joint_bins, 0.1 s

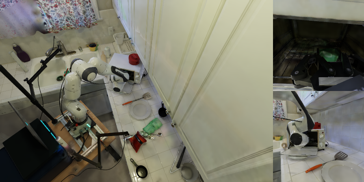R joints 7 21 -6 -129 142 128 17, 675 106 88, 83 50 -23, 53 -85 6, 56. Camera -72 -787 1290, 42 42 -81, 70 -71 0

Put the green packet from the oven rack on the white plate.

127 121 128 124 125 131 131 46
